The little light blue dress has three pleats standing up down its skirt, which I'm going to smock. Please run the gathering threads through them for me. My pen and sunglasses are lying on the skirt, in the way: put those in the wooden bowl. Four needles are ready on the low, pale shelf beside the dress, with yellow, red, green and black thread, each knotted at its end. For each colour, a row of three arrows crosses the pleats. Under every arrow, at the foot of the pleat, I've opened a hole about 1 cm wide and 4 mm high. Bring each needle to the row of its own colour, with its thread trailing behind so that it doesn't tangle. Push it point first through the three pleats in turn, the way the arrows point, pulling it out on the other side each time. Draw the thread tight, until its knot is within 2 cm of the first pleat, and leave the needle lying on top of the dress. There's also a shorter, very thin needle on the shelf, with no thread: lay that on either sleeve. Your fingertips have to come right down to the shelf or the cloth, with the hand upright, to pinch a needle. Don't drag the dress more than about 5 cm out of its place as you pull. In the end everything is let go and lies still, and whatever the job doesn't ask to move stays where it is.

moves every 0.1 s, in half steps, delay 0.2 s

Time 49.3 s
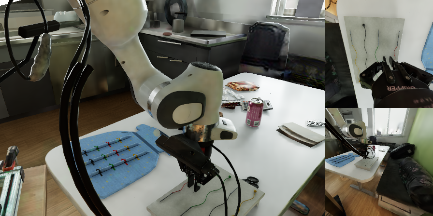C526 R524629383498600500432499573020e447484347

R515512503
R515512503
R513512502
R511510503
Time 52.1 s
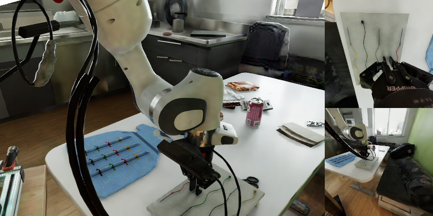C526 R525632383500600500433500574020e450486347

R498502501500500500483
R496502502500500500493
hold
hold
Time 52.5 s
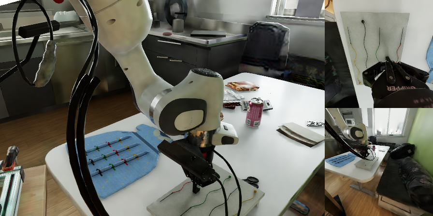C526 R526632383500600500433500574001e450486347

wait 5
R496478505
R495456507
R486434542
R478412573
R472420590
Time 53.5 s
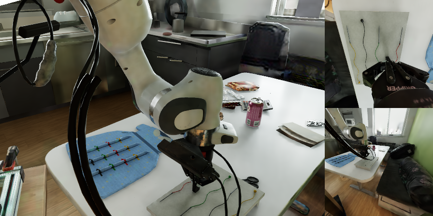C526 R526631384500600501432500574001e449486348

R468436595
R468456588
R471474584
R475484580498504505499
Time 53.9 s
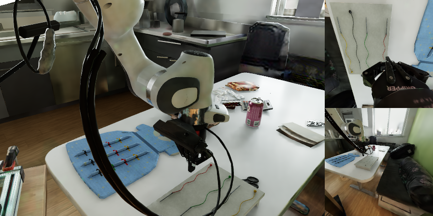C526 R523624398502600501432501573001e446483352

R479488579
R481494583
R485498586
R487502585
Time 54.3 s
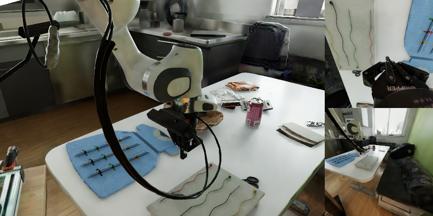C526 R518623412501600501432501574001e445483358

R489506584
R491508584
R494510581
R497524574
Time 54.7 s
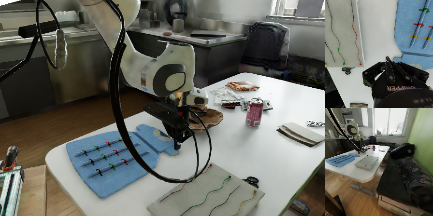C526 R514625426501600501433499574001e446486363

R500534564
R503540551
R508534539
R513530527
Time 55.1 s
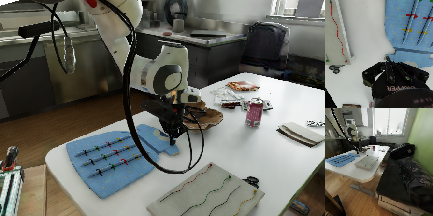C526 R511630438500600501433499574001e449491369

R515524519
R517520514e507522521
R516514509
R516510509
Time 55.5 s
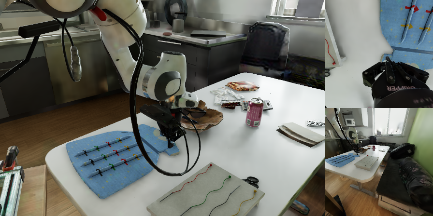C526 R509636443499600500433499574001e452496373

R515506510
R514506508
R515506508
R515506506
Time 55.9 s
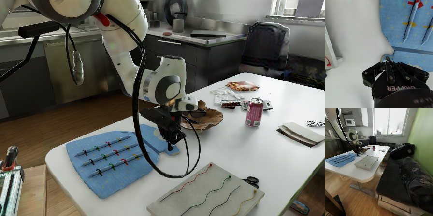C526 R509640444499600499433500574001e452499375

R515500506
R515494506
R514492504
R514492504
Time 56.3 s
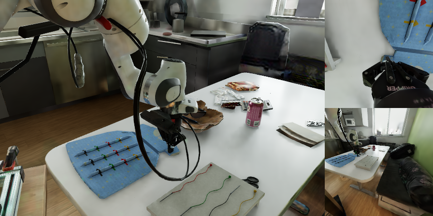C526 R510642444499600499433500574001e453500376

R513492502
R507494501
R503496501
hold
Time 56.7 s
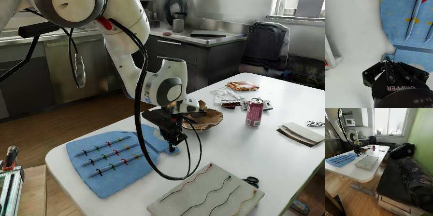C526 R511641444500600500433500574001e453500376

R497498499
R496498497
R496498497
R496498497
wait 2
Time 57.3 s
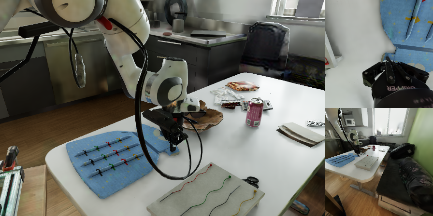C526 R512641444500600500433500574001e453501376

hold
hold
R498500501
R498502501
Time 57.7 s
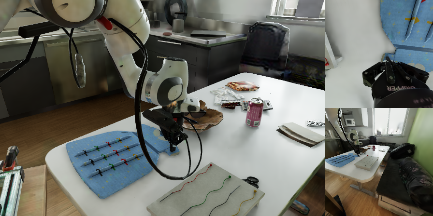C526 R512641444500600500434500575001e453501376

R498502501500498500514
hold
hold
R500502500500500500493
R500502500500500500490
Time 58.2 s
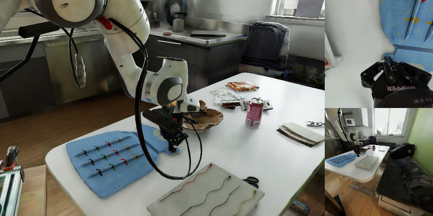C526 R511641445500600500433500574014e453501376

R500502500500500500493
hold
hold
hold
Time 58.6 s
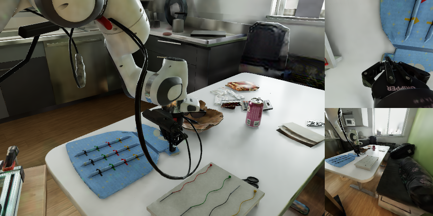C526 R511641445500600500433500574005e453501376

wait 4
R502498499500500500514
R502496499
R502482499500500500506
R502468499
R499450498
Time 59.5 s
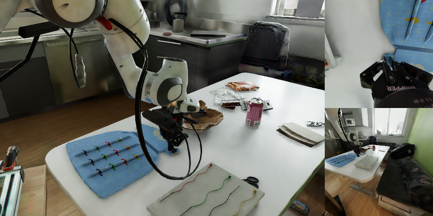C526 R511641445500600500433500574019e453500376

R496436497500500500506
R494406476500500500506
R491382455
R487374423
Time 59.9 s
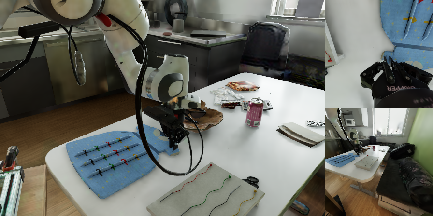C526 R512637445500600500433500574018e452498375

R480374397
R474402382
R470430378
R467454386
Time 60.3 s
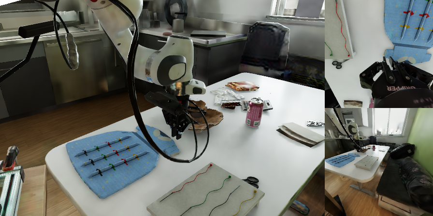C526 R515621438500600501433499575020e447489369

R467474388
R468486392
R472492399
R477494399
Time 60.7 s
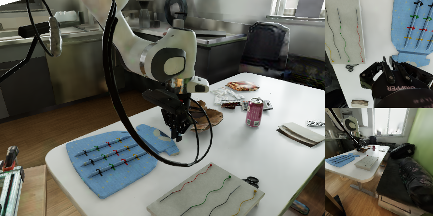C526 R513615423498600499433499575020e440481362

R479494398
R479492402
R479492400
R479492400502498495500
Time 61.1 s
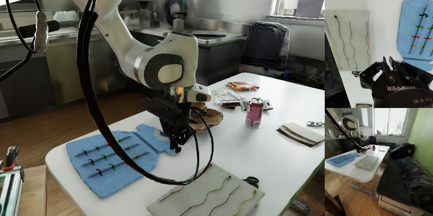C526 R512616409497600499433499574020e438477357

R480492404502498495500
R482492425501498493500
R483490436499500494500
R484490445
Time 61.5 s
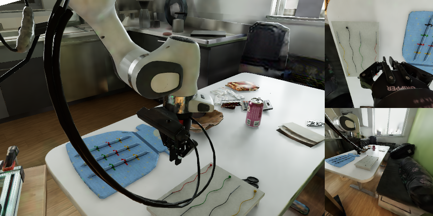C526 R511617396497600500433498574020e435475353

R484490450
R488490452
R488492457
R488492461
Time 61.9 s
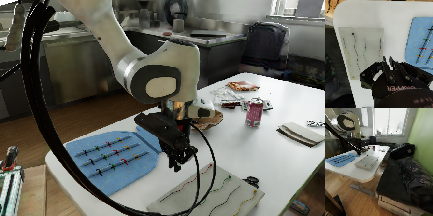C526 R510617389498600500433499574020e433474352

R487492464
R488490466
R488490466
R490490469
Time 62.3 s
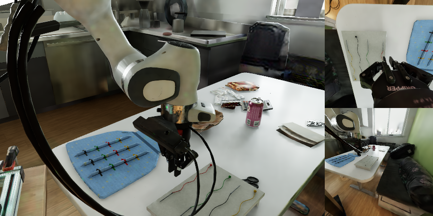C526 R510618385498600500433498574020e433473351

R490490473
R491490480
R490490482
R490490485
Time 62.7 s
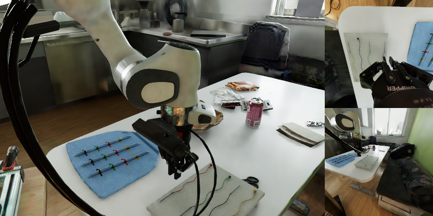C526 R510618383498600500433499574020e432473350

R490490485
R490490485
R491490487
R493492490
R495494498
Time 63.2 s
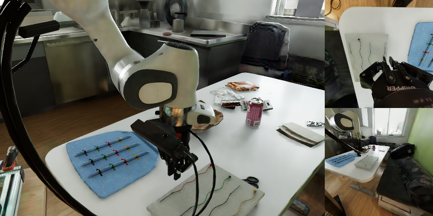C526 R510617382499600500433499574020e431472350

R496498502
R500500504
R503502505
R504502503
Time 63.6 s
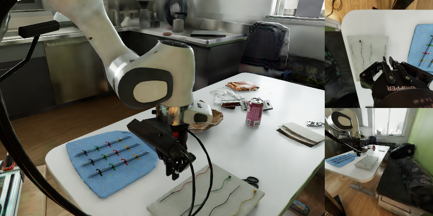C526 R509616380500600499433501574020e429471350

R504504503
R504504503
R504504503
R504504503
R504504503
R504504503
R504504503
R504504503
R504502503
R504502503
hold
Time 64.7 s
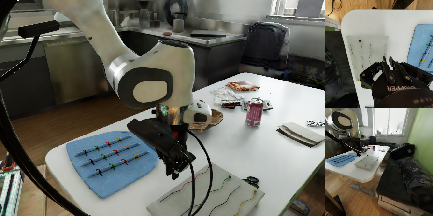C526 R508616381500600500433500574020e429471350

hold
hold
hold
hold
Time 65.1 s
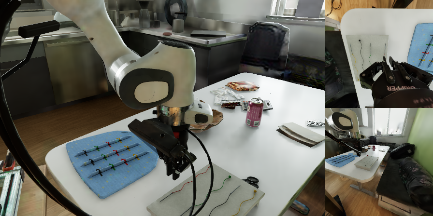C526 R509617381500600500433500574020e430472350

R499522498
R499540498
R500554500
R501546497
R503542496
R505534497
R507530496
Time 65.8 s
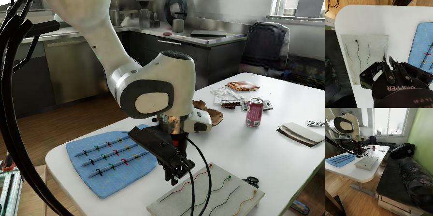C526 R508622381499600501432498574020e434474349

R505528497
R505520497
R505520497
R507518496
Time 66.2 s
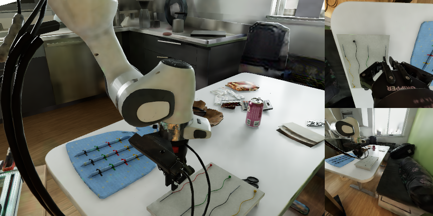C526 R508627381499600502432498574020e438476349

R506520494
R504522495
R504516495
R505510497
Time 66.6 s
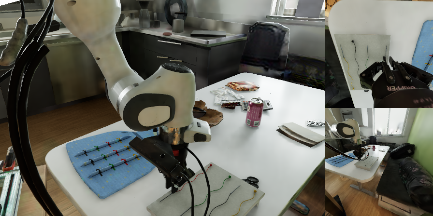C526 R508629381499600502432498574020e439478349

R505506497
R504502495
R504502495
R504502495
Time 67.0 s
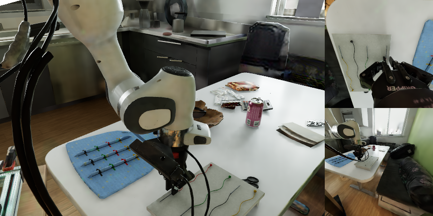C526 R508630382499600502433498574020e441478349

R503502496
hold
hold
R499504498
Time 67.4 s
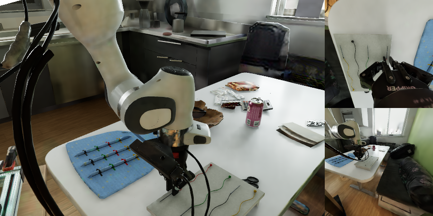C526 R509631381500600500433500574020e441478350

R499506498
R500508500
R498510501
R498508501
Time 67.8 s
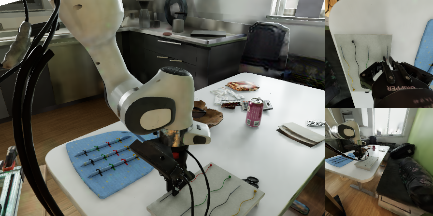C526 R509631381500600500433500574020e441479350

R500506500
hold
hold
hold
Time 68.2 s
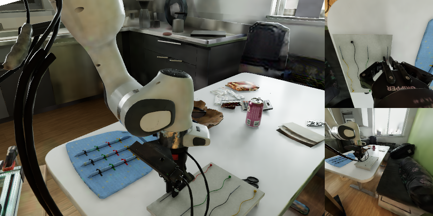C526 R509632381500600500433500574020e441479350

hold
R501504502
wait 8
R498504501500498500480
R498504501500498500480
R498504501501500502483
R496498497501500502493
R498498496
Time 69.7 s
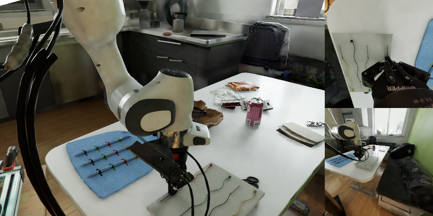C526 R509632381500600500432501574004e442479350

R498498496
R498498496
R498498496
R498498496
R498498496
R498498496
R497468499
R497440499
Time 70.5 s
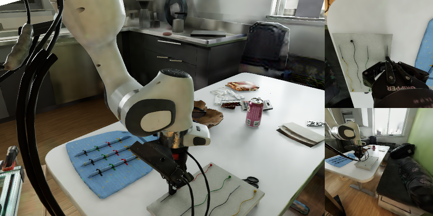C526 R509632381500600500433500574002e441479350

R501392506500516500499
R504348507498532501499
R504314511497550499499
R502294512496562500499
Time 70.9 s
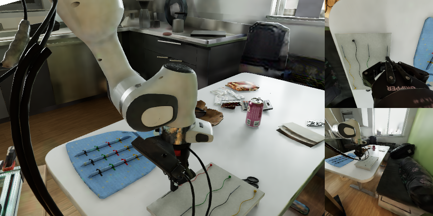C526 R511627382499600501436498577002e438477349

R488294516495572498499
R478302519497578499499
R450358521497592499499
R426410520498604501499
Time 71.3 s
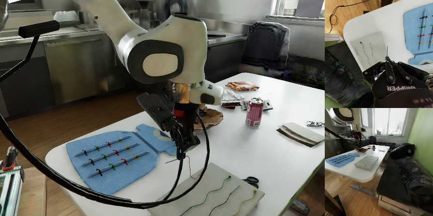C526 R514600384500600501462499593002e422469351

R410468519498614501499
R403508519498618501499
R404536520498616501499
R411550525499614498499
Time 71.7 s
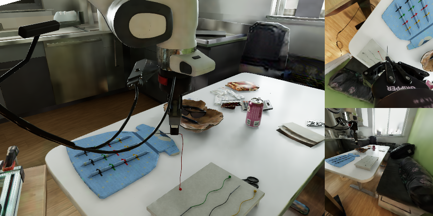C526 R508587387499600500513500599002e409465353

R416580543500588496499
R417606557500564496499
R419630569500544496499
R425646575499536498499
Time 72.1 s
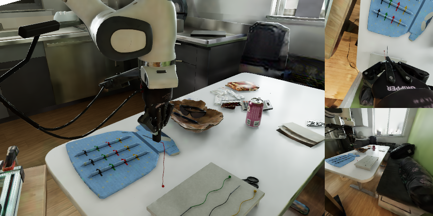C526 R497596392499600500561501580001e407465355

R431654578500532500499
R437658580501530502499
R444646576503526501499
R450634568501522502499
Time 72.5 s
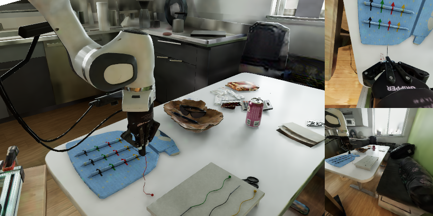C526 R487614402500600499573500569001e416467356

R466602555500516500499
R479574545500510500499
R494540531
R502516517
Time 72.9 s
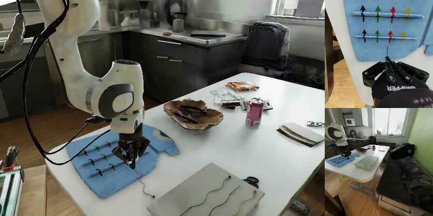C526 R477636413498600500580501560001e435477362

R508502507
R508496502
R503494501
R501494502
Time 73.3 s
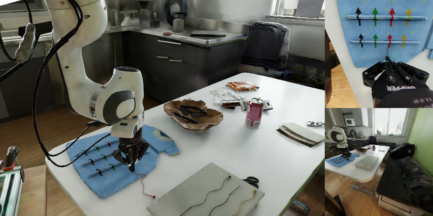C526 R477640415497600500581502558001e439481365

R498494501
R498494501
R499494498
R501494497
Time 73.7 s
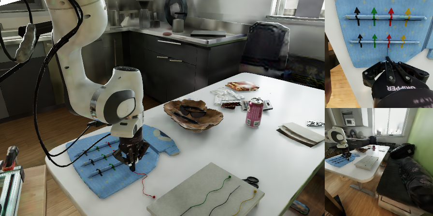C526 R477640416499600500581501558001e439481366

R502494495
R500494496
R498494496
R496496497
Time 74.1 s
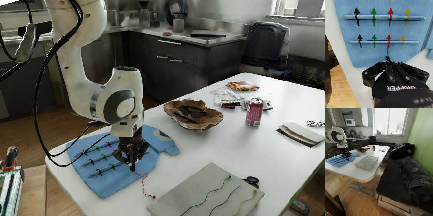C526 R477640416499600500581501558001e438481366

R495498496
R495500496
R496500497
hold
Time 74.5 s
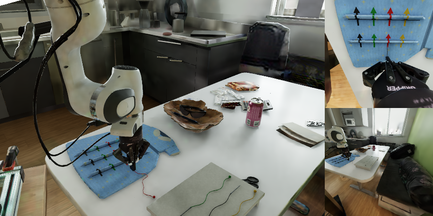C526 R477639416500600500581500558001e438480366

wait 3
R500504504
R499508510
R499512510
R500516509
R503516505
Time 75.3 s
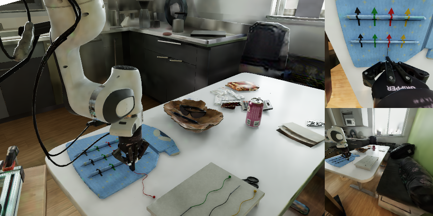C526 R477639416500600500581500558001e438480366

R505514504
R506514506
R504514507
R504514507
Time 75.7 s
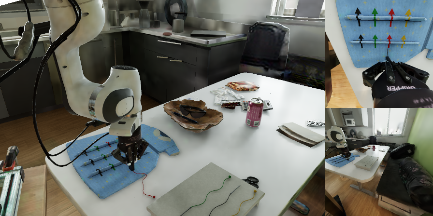C526 R476640416500600499581501558001e437480367

R504514507
R504514507
R504512507
R504508507
R505504504
R504500503
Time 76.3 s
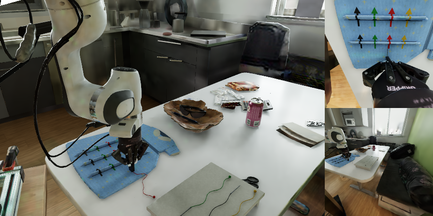C526 R476641416499600500581501558001e438481367

hold
hold
hold
hold
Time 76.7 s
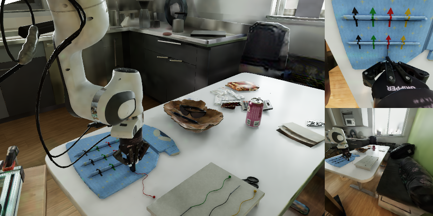C526 R477642417499600500581501558001e439482368

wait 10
R499500498
R499502498
hold
hold
hold
hold
hold
hold
hold
R498504501
R498506501
R498504501
R499504503
R499504503
R499504503
R499504503
R499504503
R499504503
R499504503
R497498504
R494492506
R490492515
R483492523
R480490529
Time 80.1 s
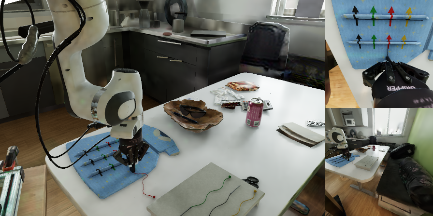C526 R477642416500600500581501558001e439482368

R477490533
R485490526
R487490523
R491490521
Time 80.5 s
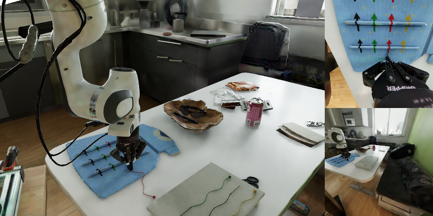C526 R474642420499600500581501559001e438482369

R492490523
R490492524
R490492524
R490492524
